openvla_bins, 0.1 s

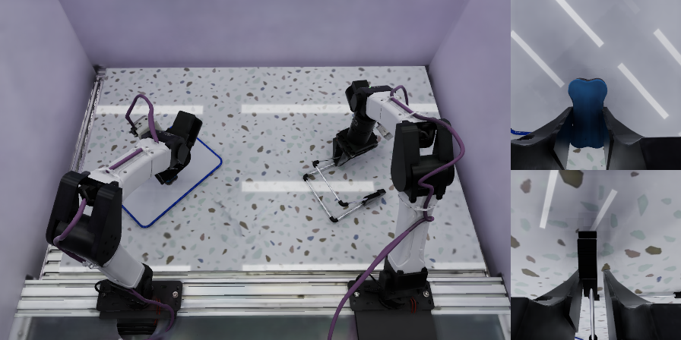R 243 -32 1094, -1 50 87, 43 78 -45, 24. L -245 1 1018, -50 2 87, 66 -64 39, 29. Camera 969, 0 -49 -87

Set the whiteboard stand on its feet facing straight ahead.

128 128 128 128 128 128 0 128 128 128 128 128 128 0
